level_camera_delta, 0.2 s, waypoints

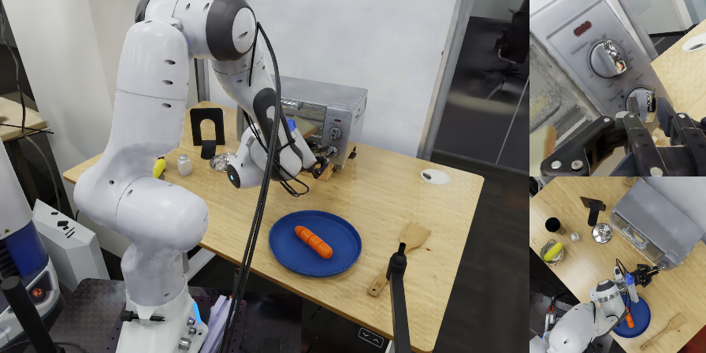R 190 613 1040, 80 13 58, 44 53 -73, 25. Camera 736, 0 56 83, 100 0 0

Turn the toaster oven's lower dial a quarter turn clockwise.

R504508504500502502499
